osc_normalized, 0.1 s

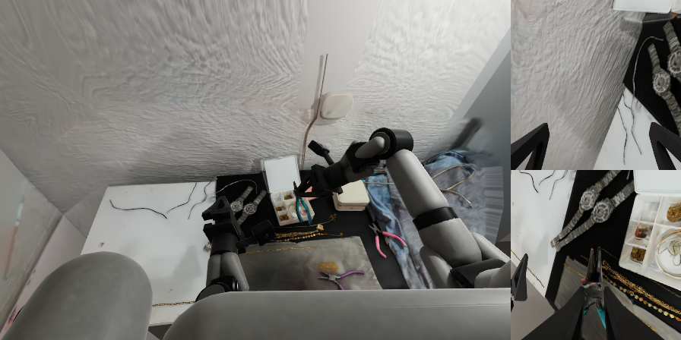R 487 -64 155, 9 69 -72, 36 -70 -62, 16. L 423 125 160, 98 1 -21, -19 -28 -94, 85. Base. Camera 64 59 680, 70 0 -72, -1 -100 0

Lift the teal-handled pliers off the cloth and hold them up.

[0.041, 0.107, 0.025, 0.093, 0.027, -0.098, 1.00, 0.000, 0.000, 0.000, 0.000, 0.000, 0.000, -0.88, 0.000, 0.000, 0.000]
